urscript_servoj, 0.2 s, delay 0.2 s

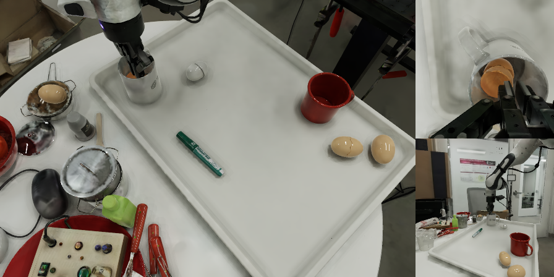R joints -25 59 4 -78 -7 139 -18, 673 -271 89, 0 -1 -100, 0 100 -1, 11. Camera 841 148 596, -30 -34 -89, -74 67 0
servoj([-0.4405, 1.0278, 0.0691, -1.3680, -0.1151, 2.4179, -0.3134])
rq_move(222)

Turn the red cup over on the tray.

servoj([-0.4465, 0.8592, 0.0783, -1.4685, -0.0581, 2.2628, -0.2467])
rq_move(105)
